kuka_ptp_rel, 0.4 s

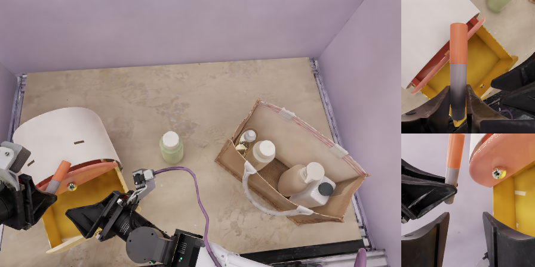R joints 73 102 69 28 18 78, 183 224 269, 57 82 -10, 14 -21 -97, 46. L joints 16 62 83 -78 30 22, 212 292 292, 59 -34 -73, -32 -93 18, 19. Camera 139 2 852, 35 -6 -93, -2 -100 5

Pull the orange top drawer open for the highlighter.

R: PTP_REL {A1 -4.03, A2 10.31, A3 14.19, A4 -7.94, A5 -3.72, A6 -5.24}
R: GRIP(46.4)
L: PTP_REL {A1 -0.25, A2 -0.42, A3 -0.40, A4 0.11, A5 -0.22, A6 0.30}
L: GRIP(0.0)
